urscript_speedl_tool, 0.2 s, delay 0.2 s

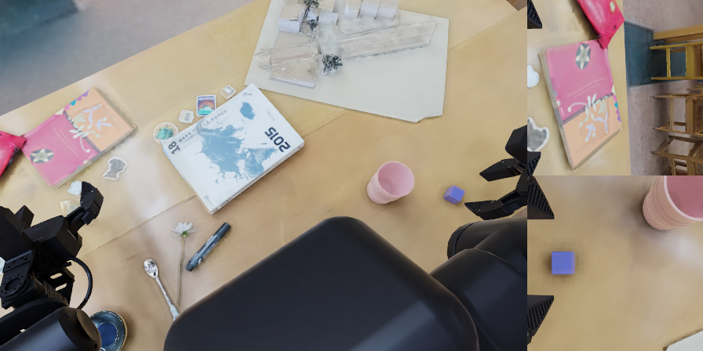R 451 695 200, -21 97 15, 56 -1 83, 75. L -399 645 183, -35 57 74, 91 0 42, 108. Camera 783, 0 95 32, 100 0 0

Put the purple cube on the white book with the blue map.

speedl(in_tool([-0.001, 0.009, 0.063, 0.05, 0.00, -0.03]), a=5) # right
rq_move(122) # right
speedl(in_tool([0.000, 0.000, 0.000, 0.00, 0.00, 0.00]), a=5) # left
rq_move(0) # left
